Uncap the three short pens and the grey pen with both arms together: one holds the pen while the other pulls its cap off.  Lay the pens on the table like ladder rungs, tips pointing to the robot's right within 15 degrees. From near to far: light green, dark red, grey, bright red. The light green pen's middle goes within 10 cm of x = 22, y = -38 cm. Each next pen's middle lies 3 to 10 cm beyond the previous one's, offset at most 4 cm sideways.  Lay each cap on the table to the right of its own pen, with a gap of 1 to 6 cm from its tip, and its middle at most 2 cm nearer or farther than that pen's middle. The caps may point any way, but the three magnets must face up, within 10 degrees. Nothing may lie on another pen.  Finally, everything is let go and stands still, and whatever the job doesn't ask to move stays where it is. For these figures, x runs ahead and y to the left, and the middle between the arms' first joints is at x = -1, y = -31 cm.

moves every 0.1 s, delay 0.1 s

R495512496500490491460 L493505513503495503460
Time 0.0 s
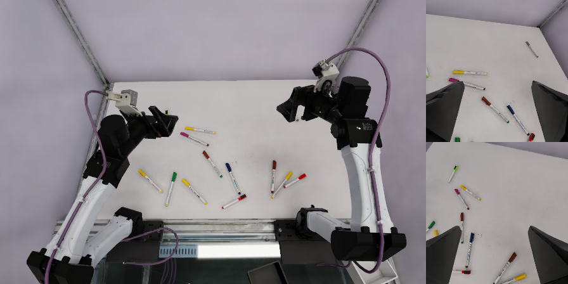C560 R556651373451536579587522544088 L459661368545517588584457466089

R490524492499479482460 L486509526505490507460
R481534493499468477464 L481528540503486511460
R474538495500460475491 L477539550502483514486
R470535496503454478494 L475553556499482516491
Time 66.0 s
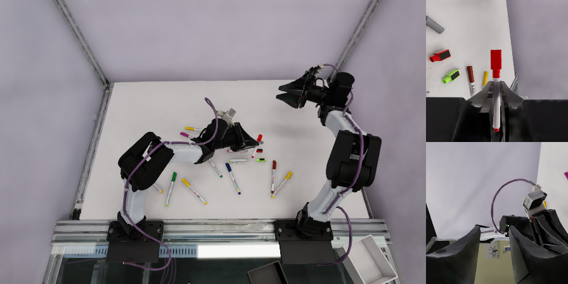C560 R551670398409501541501600498037 L534709374589524539531405489008

R443553503504502501500 L436457536489499467493
R446550503503502501500 L448464530496500475493
R449547503502502501500 L458472525500500482493
R456534502502501500500 L476483511502502489493
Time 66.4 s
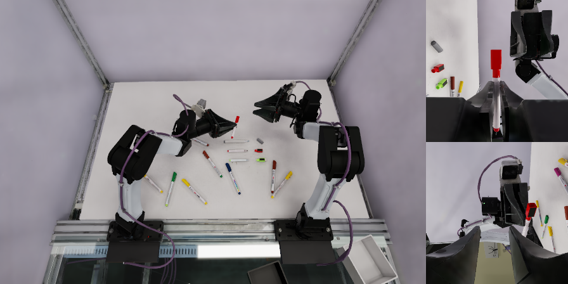C560 R532691396408504538501600492037 L515700389588507546507400503008

R462524501503500500500 L489489501503504493493
R477508502505500501500 L498491495504504495493
R489498503506501501500 L499493495505504496493
R497493504506502501500 L500493495505503496493
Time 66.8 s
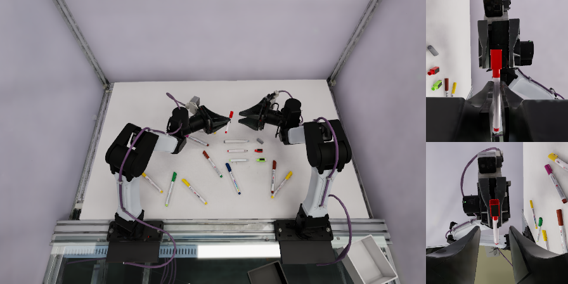C560 R523699395407506536502599489037 L512699390589505546504400505008

R499491504506502501500 L499493496505503496493
R500491503505501501500 L499494497505502497493
R499492502505500501500 L499495497504502497493
R499493501504500501500 L498496499504501498493
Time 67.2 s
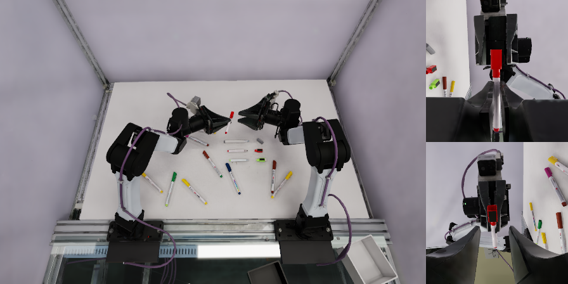C560 R523699396408504538501600491037 L513698389590502543501400502008

R499494501503500501500 L498497500
R500496501 L498499501
R499498501 L498500502
L499501502
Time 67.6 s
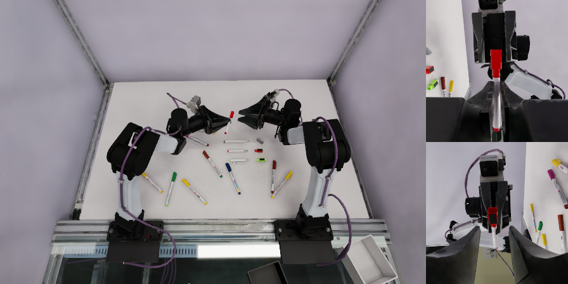C560 R523697396408503538500600494037 L512697388591499542500400499008

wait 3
R493499503501498500500
R487498505503495501500
R482498507503494501500
R480499506503493501500
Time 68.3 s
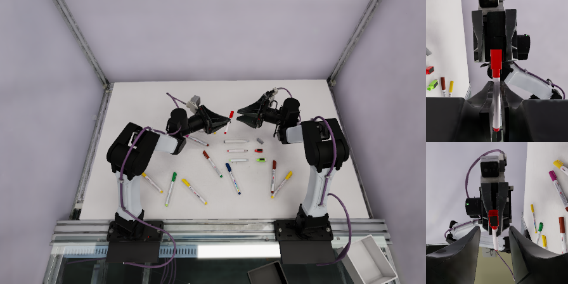C560 R520697398407501536500600496037 L512697389590499543500400499008

R484499503502494501500
R488498501503495501500
R494498499502497500500
R497498498
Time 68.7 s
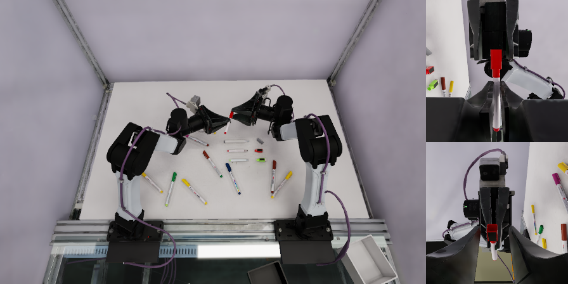C560 R515698400405500532499600497037 L512697389590500543500400500008

R499497498
R499497498
R499497498
R499497498
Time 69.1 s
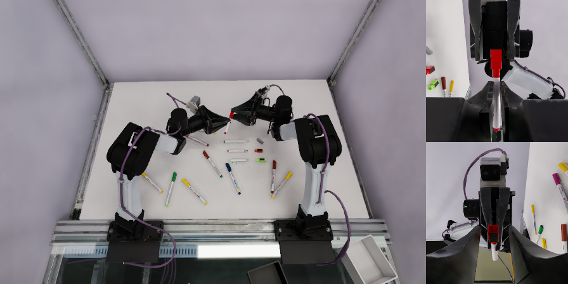C560 R515698400405500532499600497037 L512697389590500543500400500008

R499498498
R500498498
R500499498
hold
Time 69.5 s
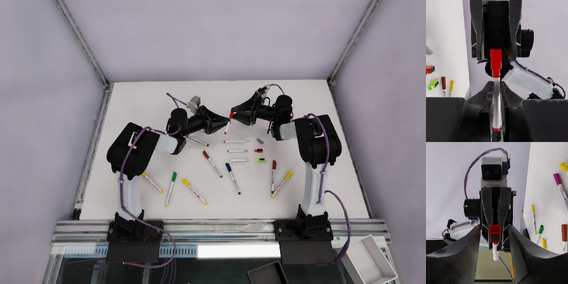C560 R515697399405500531499600498037 L512697389590500543500400500008

hold
hold
hold
hold
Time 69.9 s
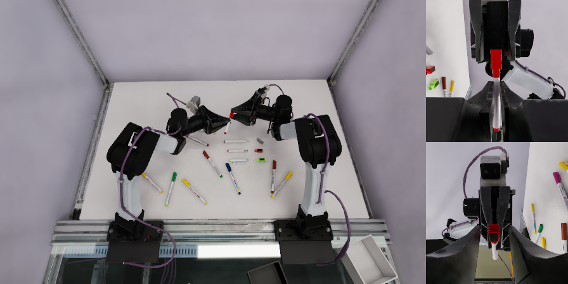C560 R515698399405500531500600497037 L512697389590500543500400500008

hold
R499498499501500501462
R499497498501500501462
R499498498501500501474
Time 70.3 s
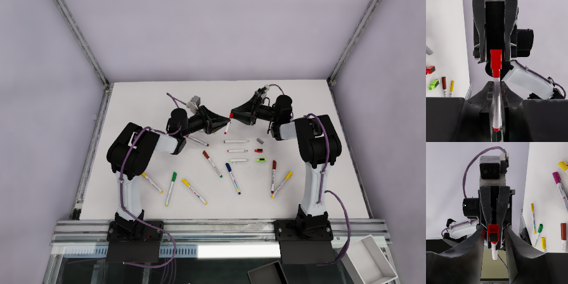C560 R515698399405500531500600497012 L512697388590500543500400500008

R499498498501500501488
R499498497500500501488
R499498497501500501488
R503497505501504501490 L503499493500503500493
R508496513501508501490 L505500486499506500493
R511496519501511501490 L507501481499509500493
R515496525501514501490 L509502475499512501493
R517495529501517501490 L509503471498514501493
R519494534501519501490 L509504467498516501493
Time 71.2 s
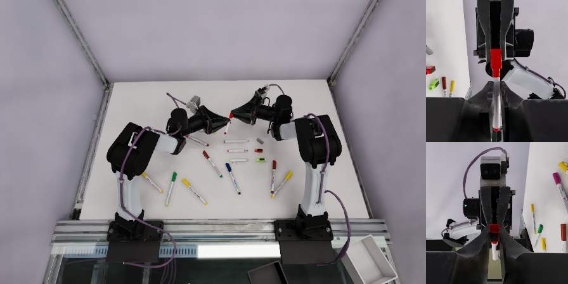C560 R515697399405500532500600498012 L512697389590500543500400500008

R519495534501517501490 L507503465498514501493
R518495535501515501490 L505503464498513501493
R512496528501508501490 L500502469499508500493
R501500512500497500490 L495497481500499500493
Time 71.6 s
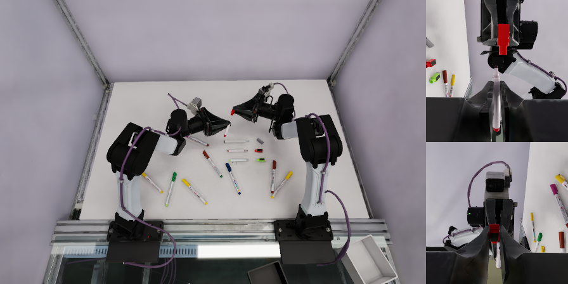C560 R518694405408498540499600502012 L512700384593503537502400503008

R496509501496491500490 L491488492503494499493
R495516496494489499490 L490481498505491498493
R505533503478501497490 L493478499506493497493
R513546510463513496490 L496481498506495497493
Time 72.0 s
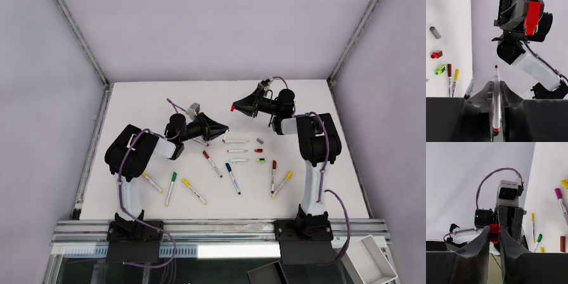C560 R517694406406498533499600503012 L510701383591504541502400504008

R523557507452523492490 L498496495506498503493
R532562500446529489490 L499508494506500508493
R537556490446532484490 L500519493511503517493
R543549487448533481490 L500527493515505525493
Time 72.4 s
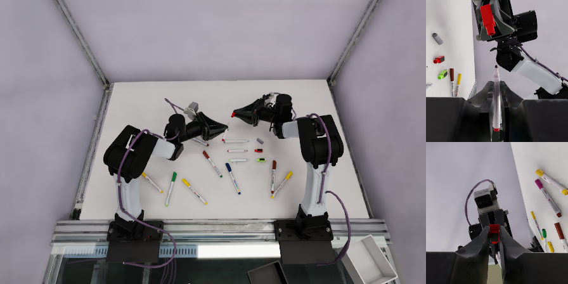C560 R521709404414524546504592460012 L510703383590507542508400500008

R546548482448532477490 L503525496523509532493
R548552477447531474490 L506517501530514535493
R549555471447530471490 L509510506536519536493
R549550470448528469490 L511511505537523537493
